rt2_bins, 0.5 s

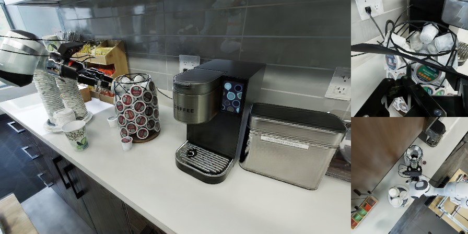R 559 103 259, 60 -70 -39, -76 -65 1, 60. Camera 171 -542 462, 70 54 -47, 60 -80 -3

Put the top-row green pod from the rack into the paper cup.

0 131 124 126 128 128 128 83
